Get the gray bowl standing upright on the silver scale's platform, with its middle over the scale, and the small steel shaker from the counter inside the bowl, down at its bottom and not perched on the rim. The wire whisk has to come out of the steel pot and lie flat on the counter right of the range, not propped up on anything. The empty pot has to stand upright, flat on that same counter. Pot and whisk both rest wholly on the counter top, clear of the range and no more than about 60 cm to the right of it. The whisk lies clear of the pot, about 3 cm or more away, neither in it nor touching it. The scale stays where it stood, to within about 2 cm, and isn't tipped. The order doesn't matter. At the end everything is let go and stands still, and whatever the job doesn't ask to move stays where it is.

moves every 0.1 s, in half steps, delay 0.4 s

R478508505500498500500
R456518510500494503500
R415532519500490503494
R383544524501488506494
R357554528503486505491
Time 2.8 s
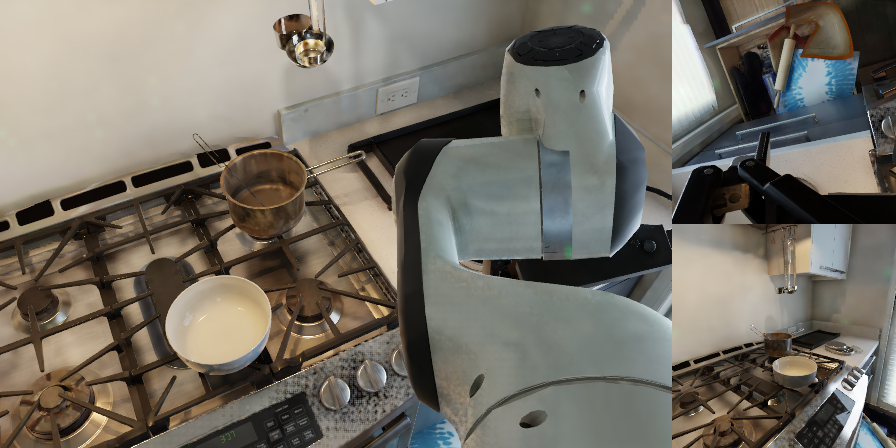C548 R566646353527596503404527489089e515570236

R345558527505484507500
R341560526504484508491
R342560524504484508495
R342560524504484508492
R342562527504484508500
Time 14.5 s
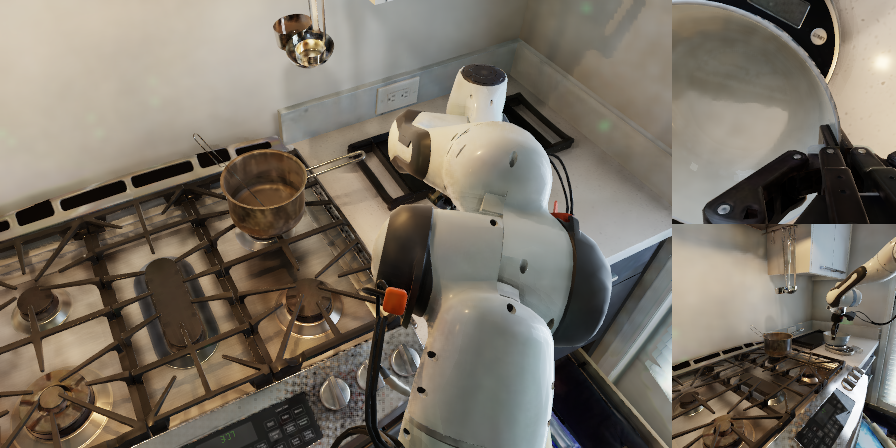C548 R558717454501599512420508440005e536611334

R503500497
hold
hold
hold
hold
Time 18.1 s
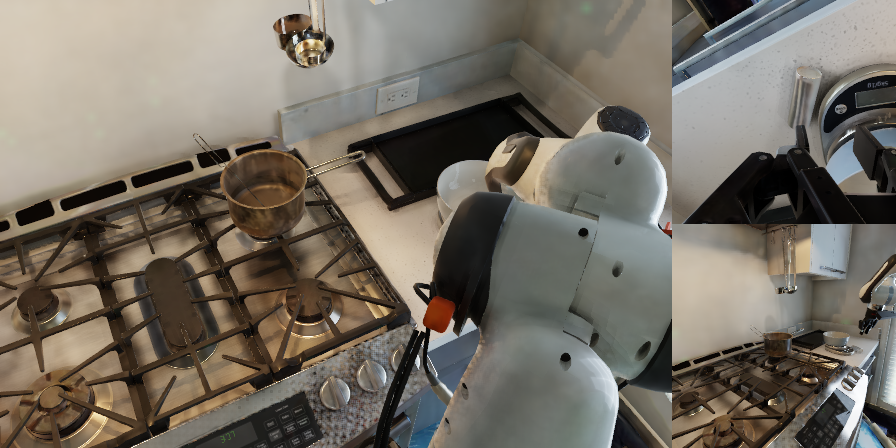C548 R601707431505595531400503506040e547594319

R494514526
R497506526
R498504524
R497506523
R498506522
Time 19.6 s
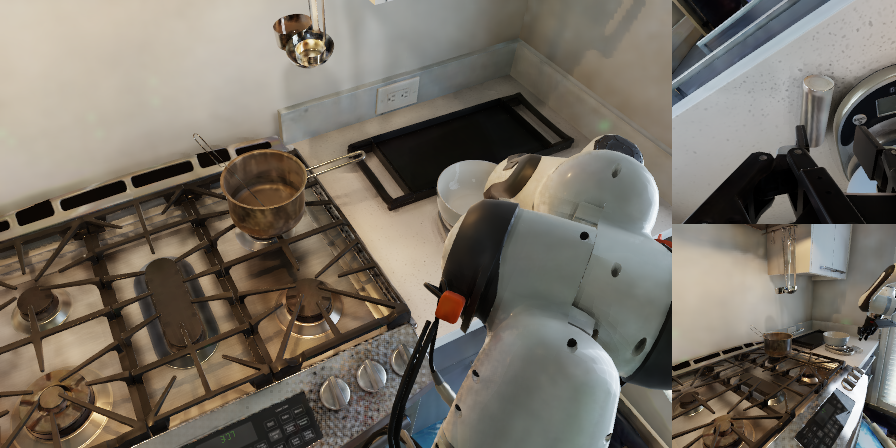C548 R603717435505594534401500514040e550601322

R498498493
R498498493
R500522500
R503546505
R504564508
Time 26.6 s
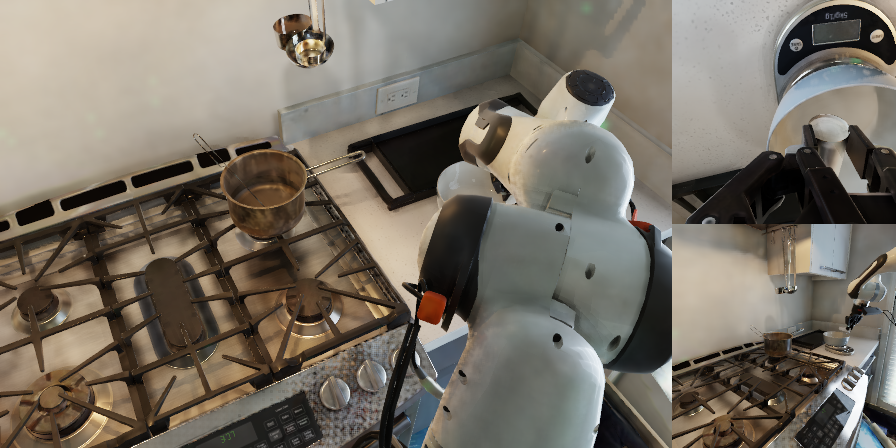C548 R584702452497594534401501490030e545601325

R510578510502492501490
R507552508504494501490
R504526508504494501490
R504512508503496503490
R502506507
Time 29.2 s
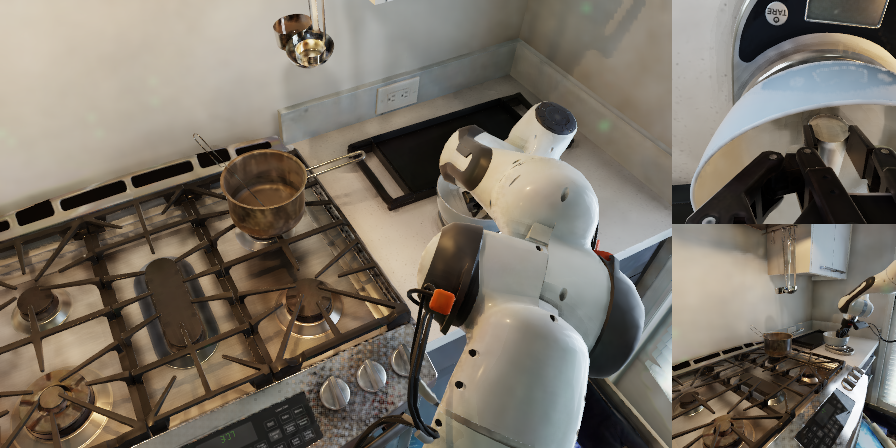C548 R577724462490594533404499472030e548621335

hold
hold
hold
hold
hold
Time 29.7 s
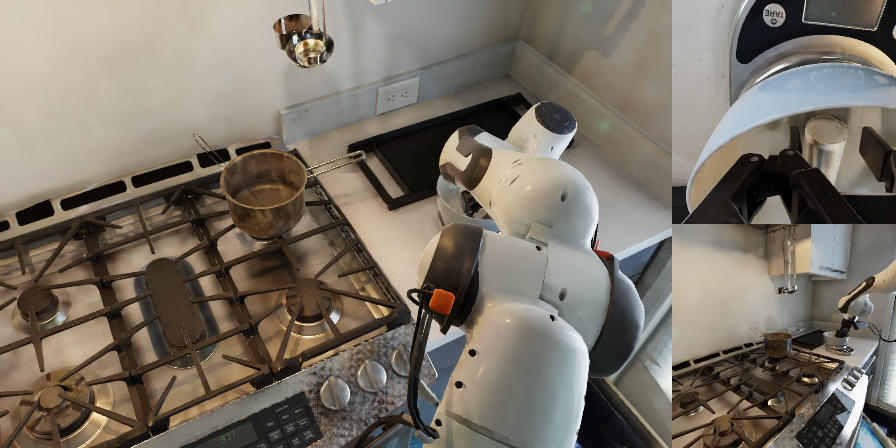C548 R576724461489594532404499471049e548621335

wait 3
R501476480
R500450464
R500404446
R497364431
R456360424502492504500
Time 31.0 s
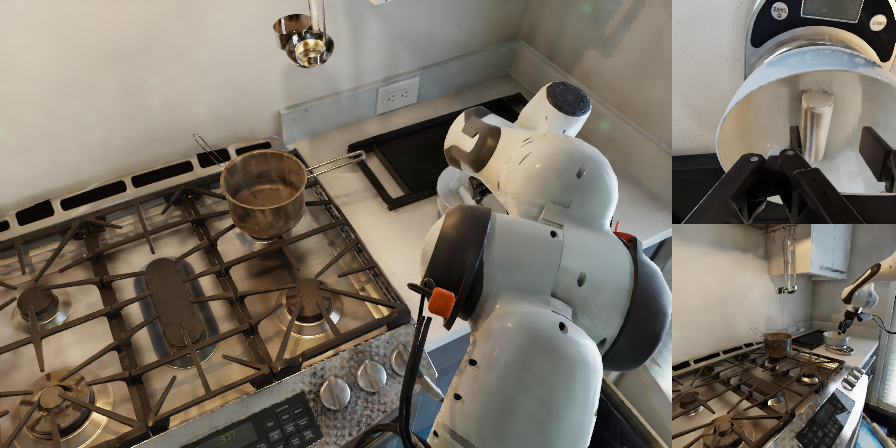C548 R576708457491593535404502471049e546607328

R325470424512474504500
R331466426513474503500
R334462435514476501500
R333460445514476501500
R331458461514474501500
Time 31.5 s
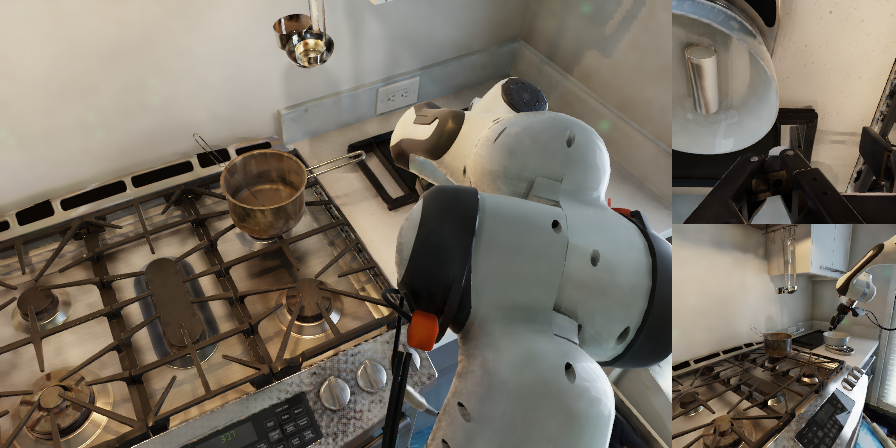C548 R545698448482590540410501457049e539590318

R330458476514474501500
R330458497514474501500
R329460514514476501500
R329462540515476504494
R331464559515478504494
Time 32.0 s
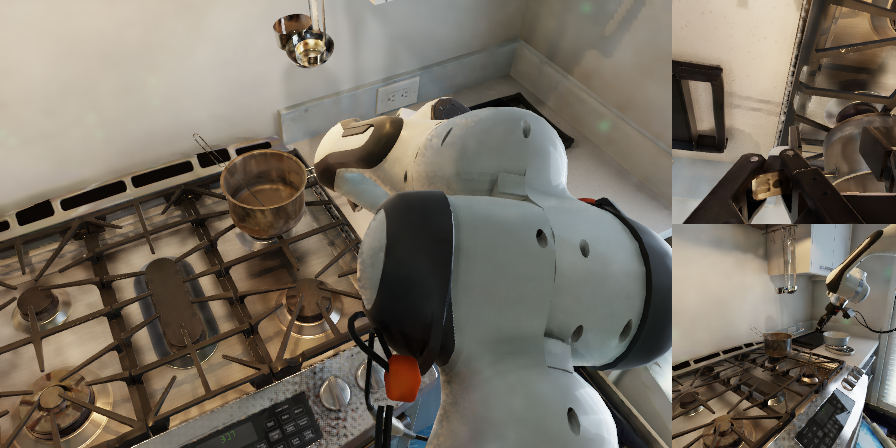C548 R512693439473586544418503443049e531582311

R336464589513478506493
R342470614513482506500
R352478630512484507495
R358484635509486508500
R373490626507488508500
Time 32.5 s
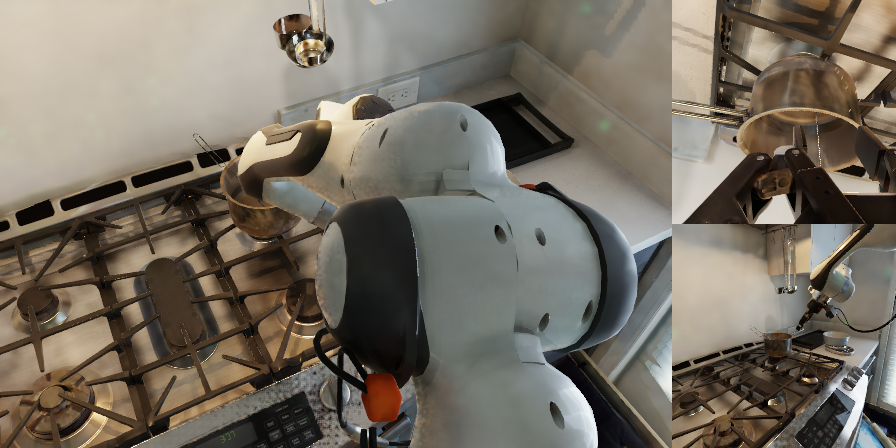C548 R481687440466582546428509431043e524582312

R389492616504488508500
R414494598502492507500
R435494581501494506500
R462496560
R479498542
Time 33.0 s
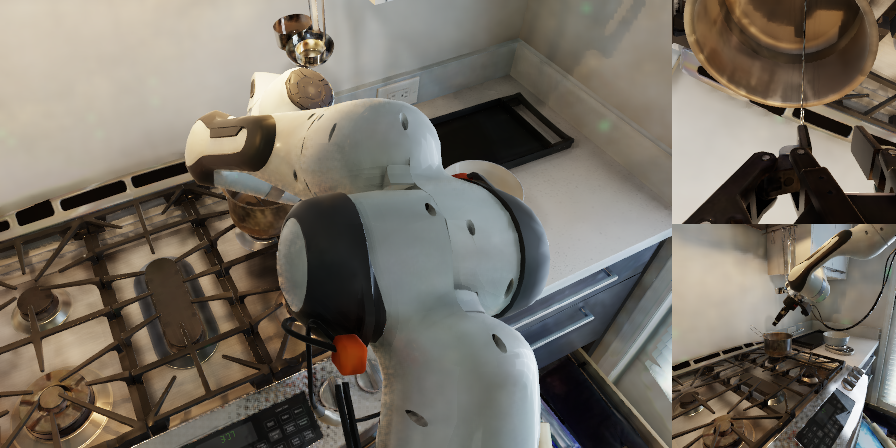C548 R455682457459577548437514424038e516591324

R491498531
R495498522
R497494520
R499490517
R498488512
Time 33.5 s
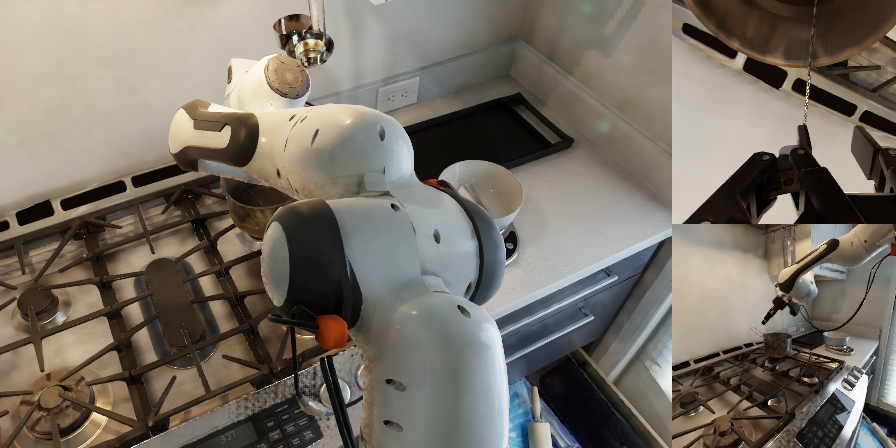C548 R445682466456576548440515422038e512600331

R501490506
R500494500
hold
R501500496
R501500496
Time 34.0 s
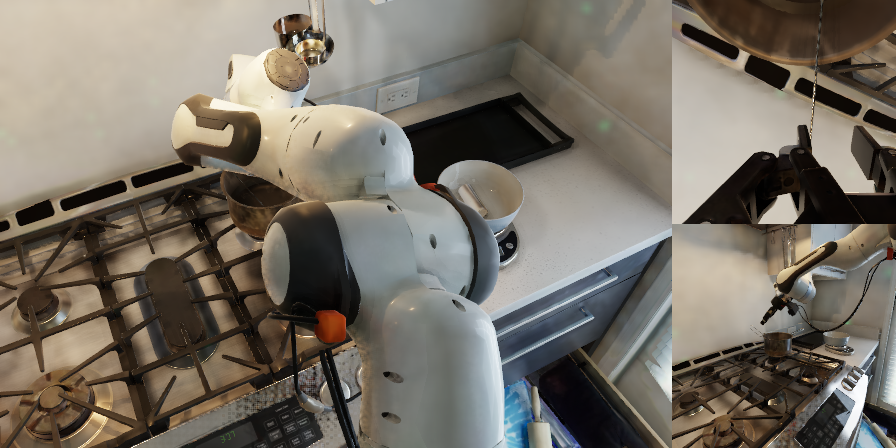C548 R444682469456576547439513422038e511603332

R501500496
R501500496
R501500496
R501500496
R503500497
R503502497
R494516508498502499500
R485532522
R476550537498504496500
R464564551
R462566557
R462562557
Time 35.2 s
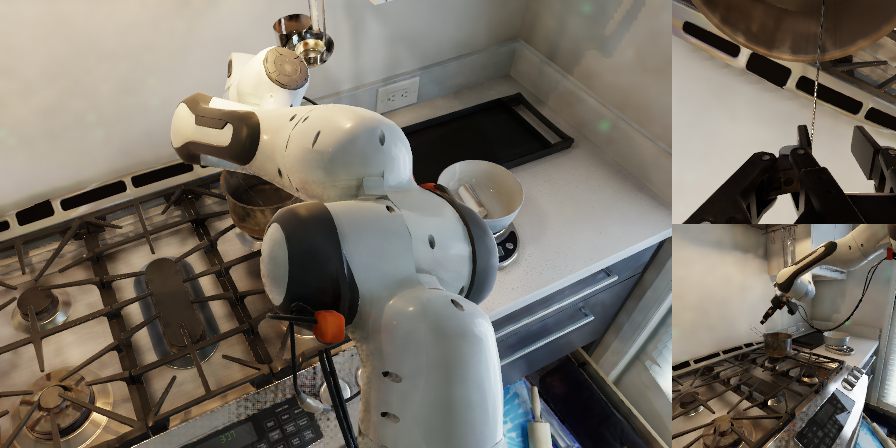C548 R444682469456576547439513422038e511604333

R470552550
R478540544
R488524534
R494510526
R498502522500502503462
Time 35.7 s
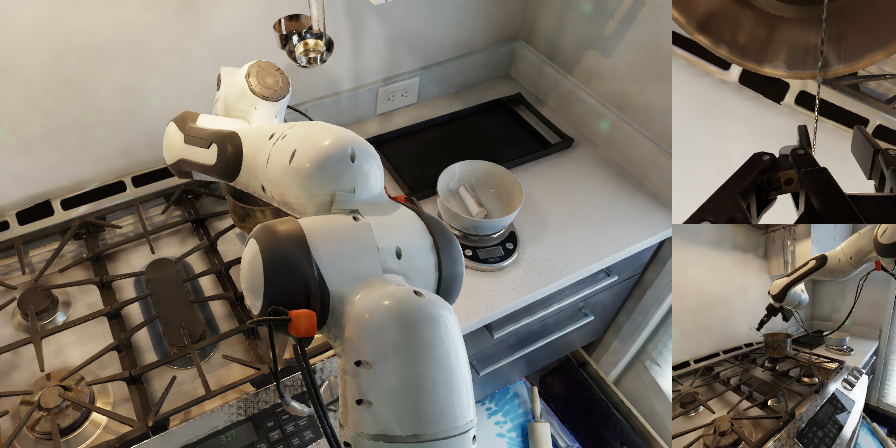C548 R439693473459578547438514422038e505613337

R499498517500502503462
R499500514500502500465
R497502513500502500475
R497504510500500500486
R498504509502500501495
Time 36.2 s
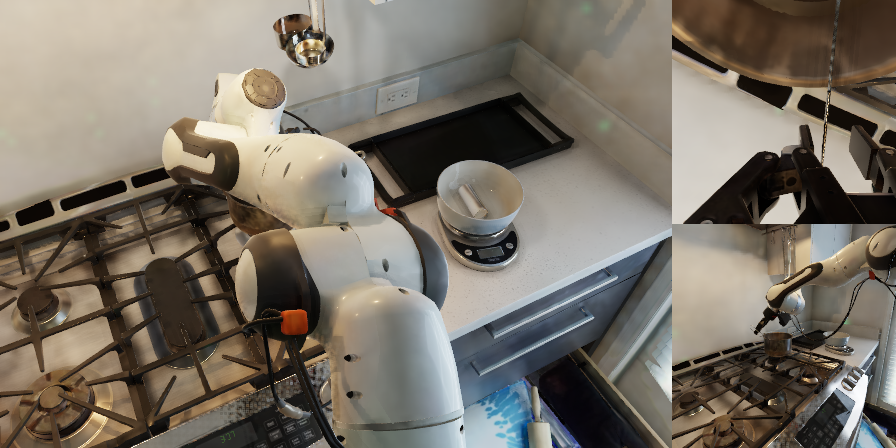C548 R437697476458578547438514423030e503620339

R499504504
hold
hold
R497502497
R497502497
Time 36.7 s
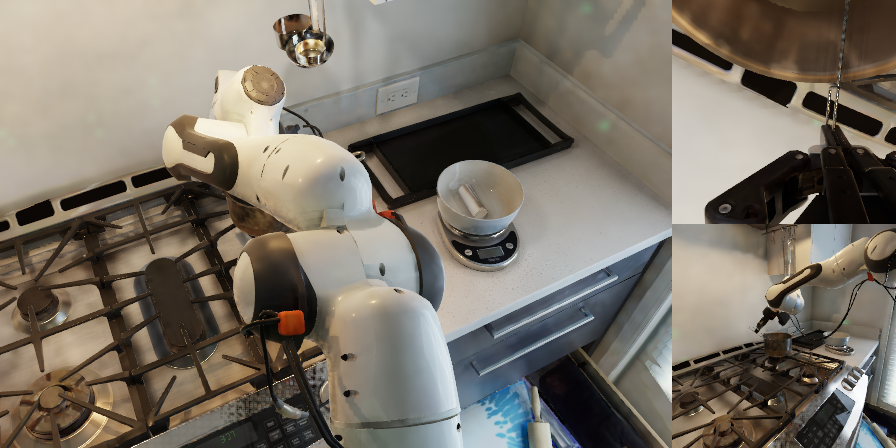C548 R437696478459578548437514423003e502621340

R497502497
R497502497
R499474489501500498497
R499448479504500495497
R495398478508500491497
R495354478510502488497
R499336482510504485497
R507342482507506485497
R513378487503506484497
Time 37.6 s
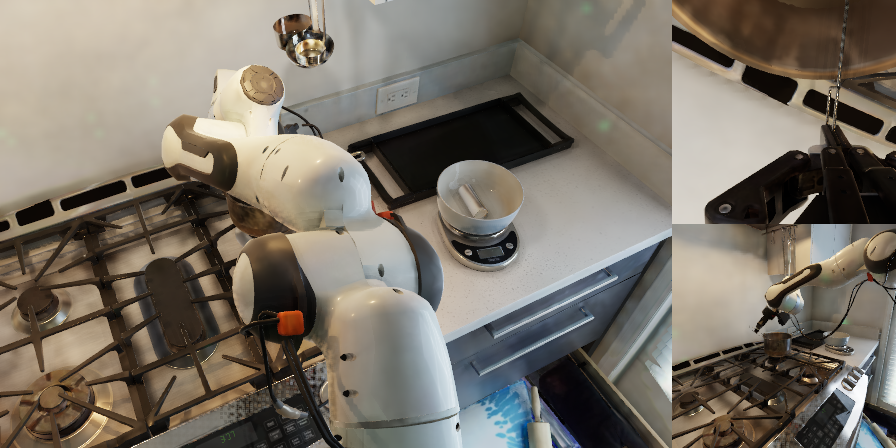C548 R436695478459577548438515423003e502620339

R515410494500506487497
R520446498499506492497
R520470501498504493497
R521484499498504496497
R520486498498504496497
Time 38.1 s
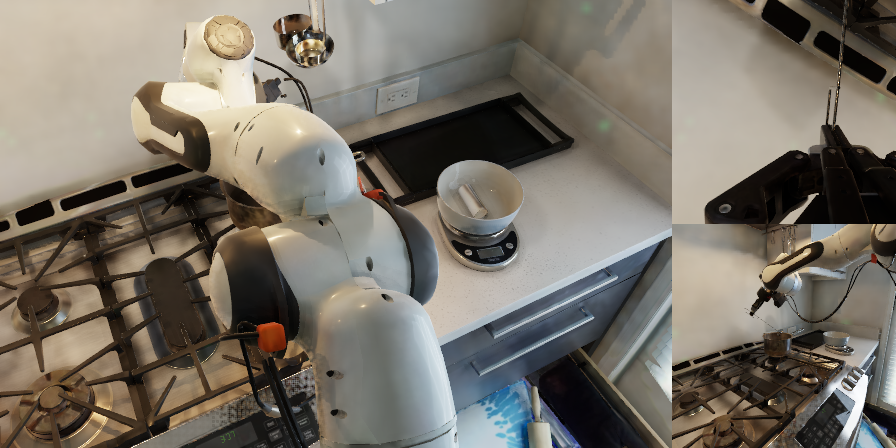C548 R431670478463576554439524424003e499611335

R517486498
R515486497
R514486496
R509486495
R505490494
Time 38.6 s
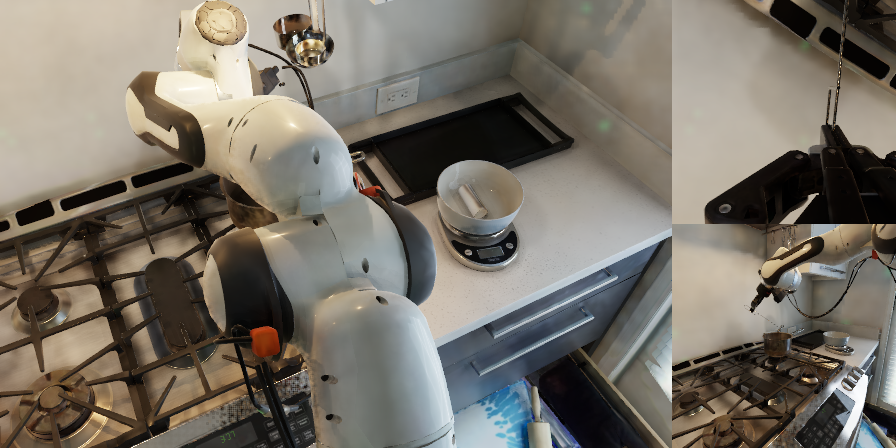C548 R432667478465576555439526425003e498609334

R502496494
R501502496
R501506496
R501506496
R501506496
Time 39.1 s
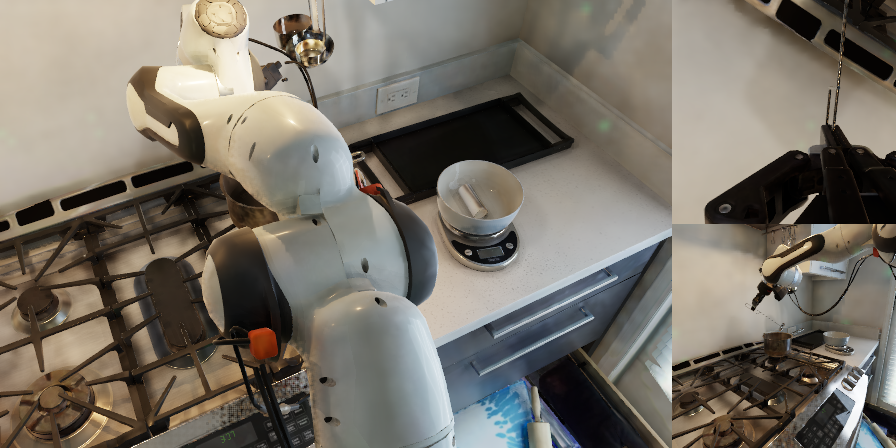C548 R434664478467577555439526426003e498608333

hold
hold
hold
R500496503
R500496503
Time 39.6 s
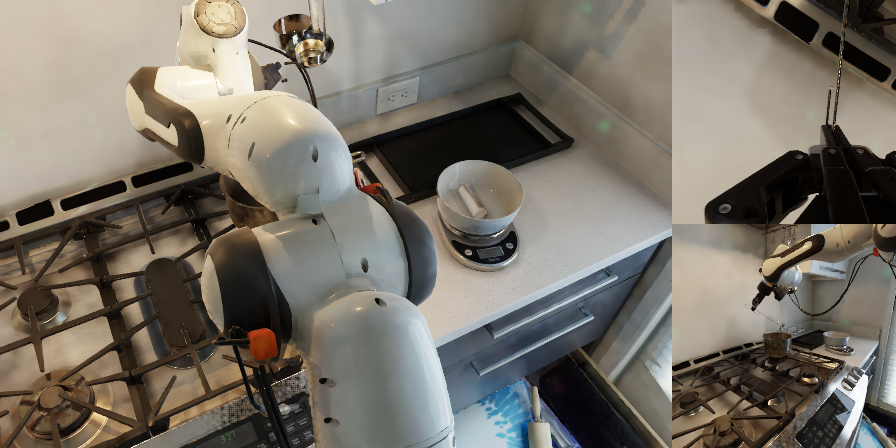C548 R434665478467577554439526425003e498608333

hold
hold
hold
R518506487498502499497
R537512470494502498497
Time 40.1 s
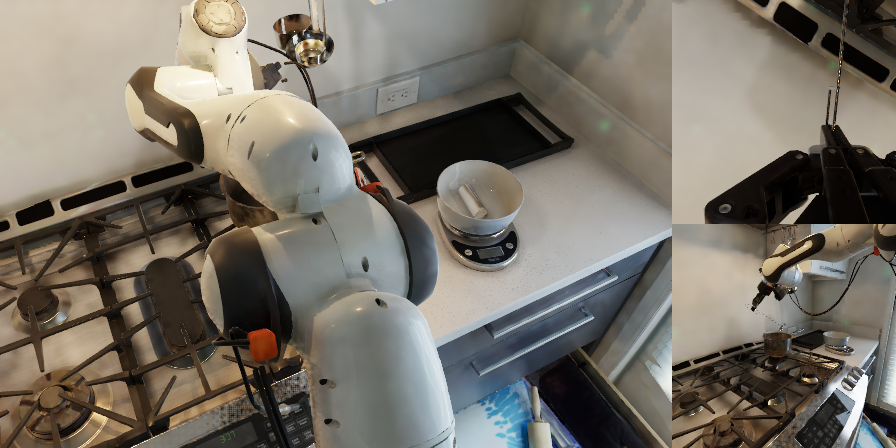C548 R434665477467577554439526425003e498607332

R570522441488504496497
R596528416484506495497
R616530391482506493497
R623532370479506494497
R626536363477504494497
R626540363475504493497
R629550378476502491497
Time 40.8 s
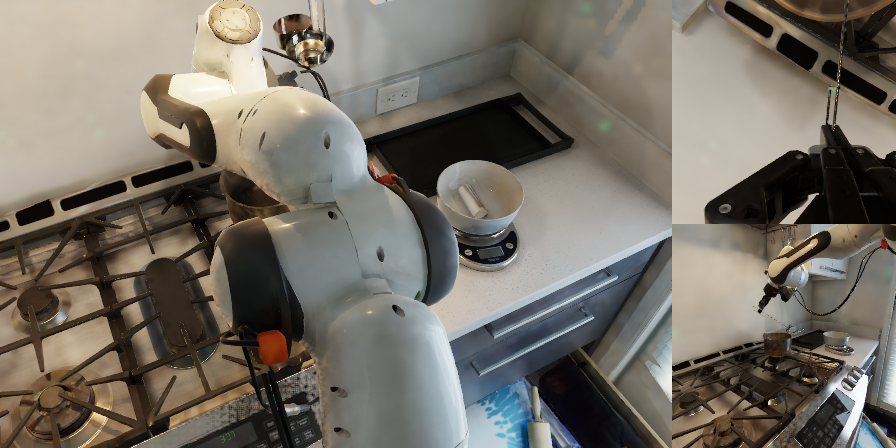C548 R444669472471580552437525426003e502600329

R631558395475502490497
R632570422472502490497
R635576444469502491497
R633582476469502491497
R628586500469502491497
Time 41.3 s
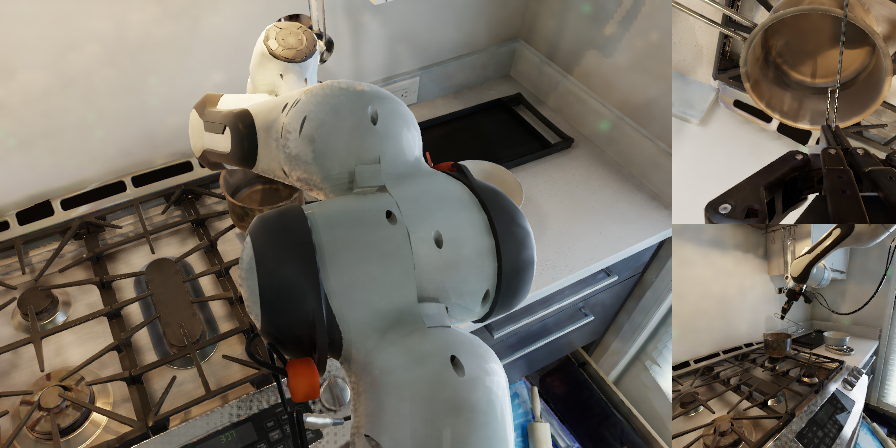C548 R470677453479588542433518428003e511586318

R621594528471502492497
R617602553471502492497
R614608572471500492497
R614612582471500492497
R609620585472500493497
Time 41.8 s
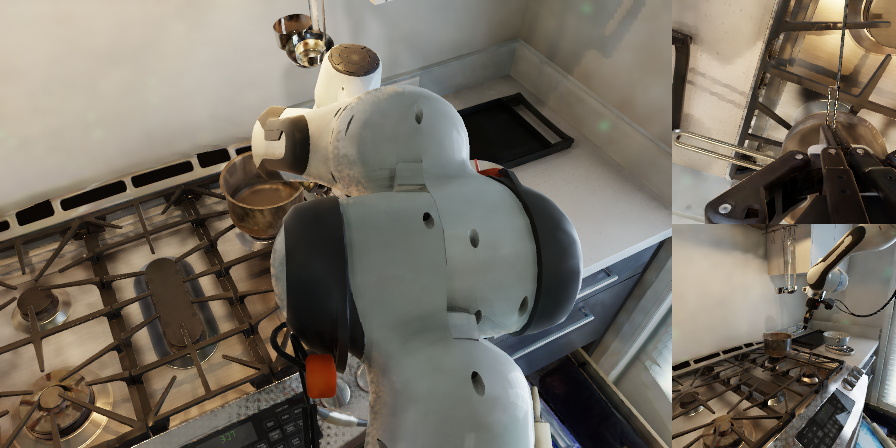C548 R499692443489596526428511431003e517585317

R603626586475500493497
R571630575481498495497
R542632562488496498497
R512616546494494501497
R496598530496492502497
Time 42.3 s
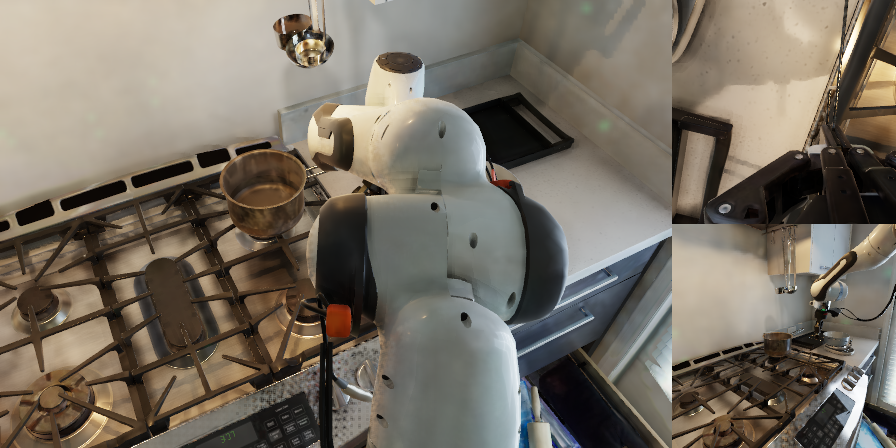C548 R523710448497600508424503435003e522601331

R491570521497492503497
R489550517500492503497
R488528518502492501497
R488516518503492503497
R488510521503492503497
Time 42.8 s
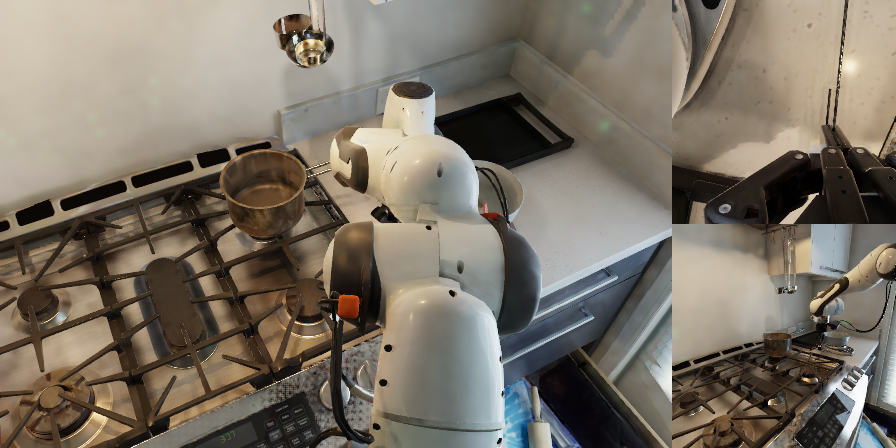C548 R532732453500600501423500436003e525621341

R487510520503492503497
R487510520503492503497
R487510520503492503497
R488510518503492503497
R490508515503494503497
R496504512
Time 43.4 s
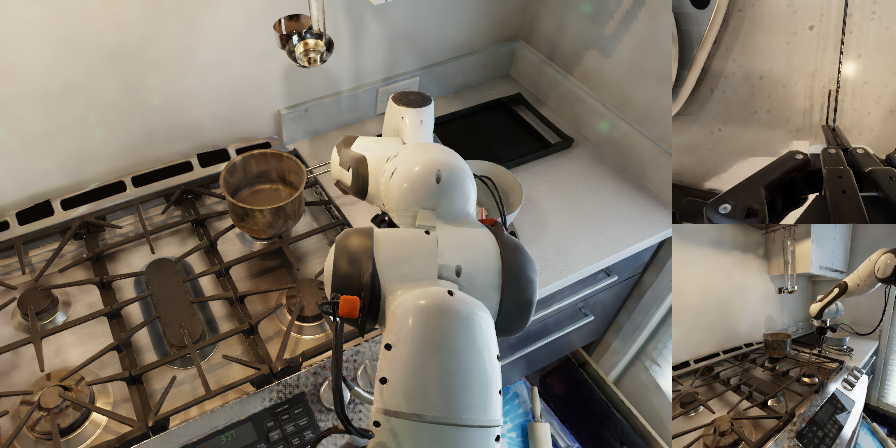C548 R532735453500600500423500436003e525624342

R499500507
R500498503
hold
R500496497
R498498496
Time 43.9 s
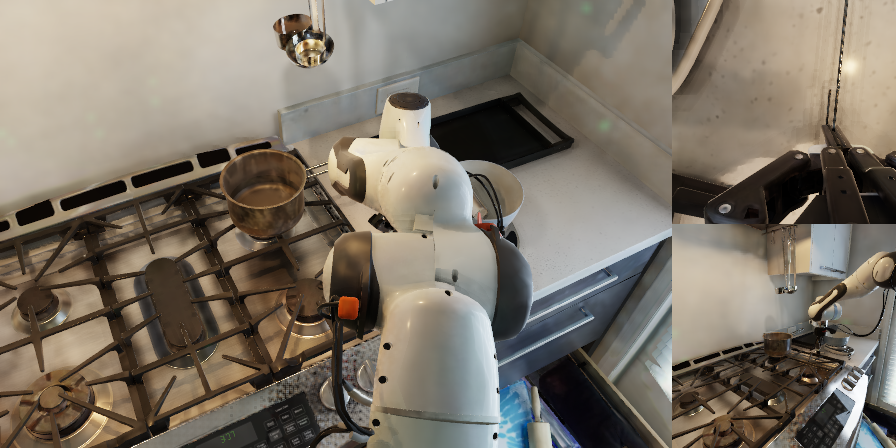C548 R531737455499600501425500433003e525626342

R498498496
R498498496
R499498494
R501498496
R501498496
R499498494
R498498496
R498498496
R498498496
R499498494
R501498496
R501498496498500499532
R501498496498500499532
R500498497498500499531
R500498497498500499521
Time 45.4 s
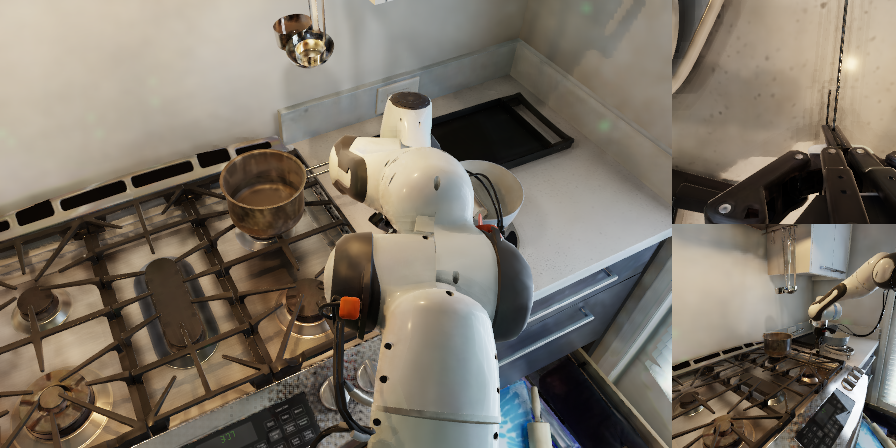C548 R531737456498600502425500433003e525627342

R500498497498500499511
R501498496
R500498497
hold
hold
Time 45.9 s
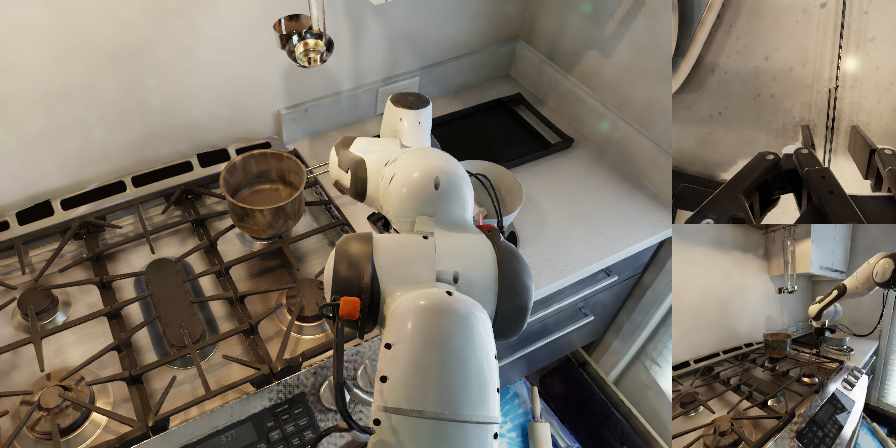C548 R531737456498600502425500433033e525627342

hold
hold
hold
hold
R502478491
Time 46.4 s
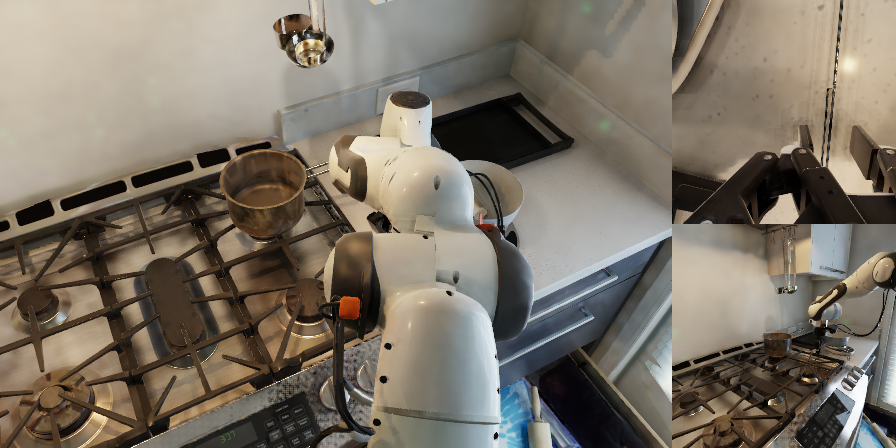C548 R530736455498600501425500433036e525626342

R503454484
R489412478503504500500
R475378477506508499500
R437370467511518499500
R402376459518528499500
R374394450524534499500
R363406441528536497500
R364414436528538497500
R371412437529540495500
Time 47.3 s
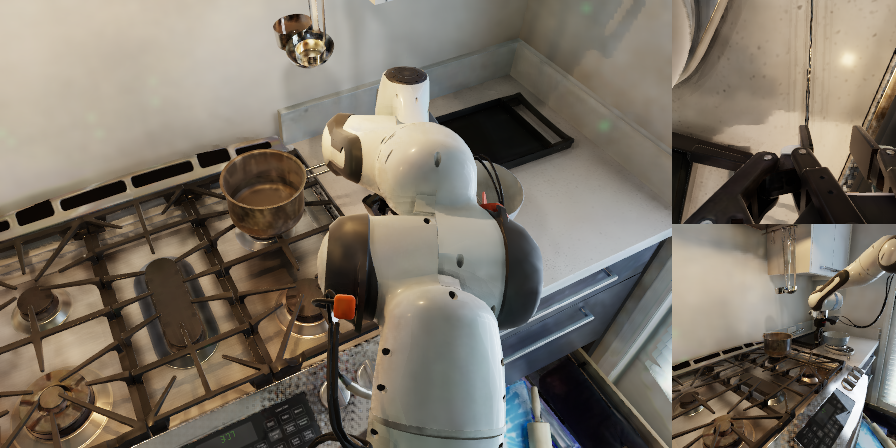C548 R526720454499600505424502436036e523613337

R373414447531540494500
R370416457532540495500
R362424476534540496500
R354434493535540498500
R349452522535538498500
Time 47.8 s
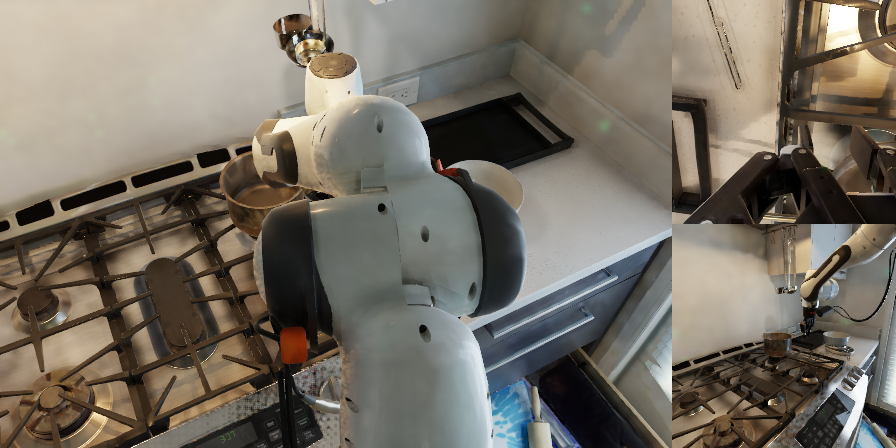C548 R499702446503598519412512454036e511593325

R346468548535538498500
R350490575532534498500
R356506600530532498500
R376520606525528497500
R390526604522524495500
